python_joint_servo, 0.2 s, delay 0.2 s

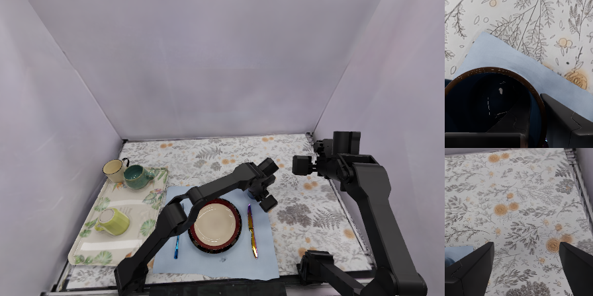R joints -6 63 72 -57 0 0, 291 -335 278, 67 -7 -74, -10 -99 0, 50. L joints -59 139 125 -55 1 2, 287 -172 74, 18 -32 -93, -88 -48 0, 6. Camera -71 -13 797, 66 -1 -75, -3 -100 -2
right.servo_j([-0.110, 1.097, 1.261, -0.995, -0.005, -0.003])
right.gripper.move(0.050)
left.servo_j([-1.023, 2.418, 2.174, -0.952, 0.016, 0.038])
left.gripper.move(0.006)

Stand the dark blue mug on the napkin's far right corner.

left.servo_j([-1.024, 2.419, 2.154, -0.929, 0.016, 0.037])
left.gripper.move(0.029)
